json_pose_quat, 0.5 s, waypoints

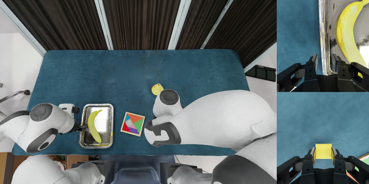R 308 -116 48, 0 0 -100, -76 65 0, 32. L 231 320 62, -2 -1 -100, 3 -100 1, 32. Camera 104 -12 877, 40 1 -92, 3 -100 0
{"right": {"position": [0.308, -0.116, 0.048], "rotation": [0.001, 0.418, -0.909, 0.000], "gripper": 0.032}, "left": {"position": [0.231, 0.320, 0.062], "rotation": [0.007, 1.000, 0.014, -0.009], "gripper": 0.032}}

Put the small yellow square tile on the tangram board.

{"right": {"gripper": 0.000}, "left": {"position": [0.236, 0.311, 0.081], "rotation": [0.019, 1.000, -0.012, -0.012]}}
